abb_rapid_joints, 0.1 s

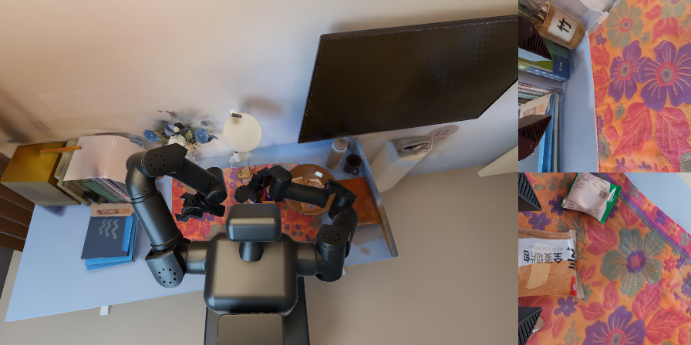R joints -53 -31 74 -115 8 35 84, 299 48 54, -27 28 -92, 72 70 0, 106. L joints -141 18 -142 -142 129 77 40, 269 327 178, 31 63 -71, -95 22 -23, 67. Camera -154 -27 1282, 47 1 -88, 0 -100 -1
T_ROB_R: MoveAbsJ [-53.2,-30.8,73.8,-115.1,7.9,35.2,83.7], vmax, fine, tool0;
T_ROB_R: g_MoveTo 106.4;
T_ROB_L: MoveAbsJ [-140.8,17.7,-142.1,-142.4,129.4,77.1,40.0], vmax, fine, tool0;
T_ROB_L: g_MoveTo 67.1;

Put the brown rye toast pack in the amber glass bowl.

T_ROB_R: MoveAbsJ [-52.7,-30.4,74.4,-113.8,8.3,34.3,82.8], vmax, fine, tool0;
T_ROB_R: g_MoveTo 106.2;
T_ROB_L: g_MoveTo 68.6;
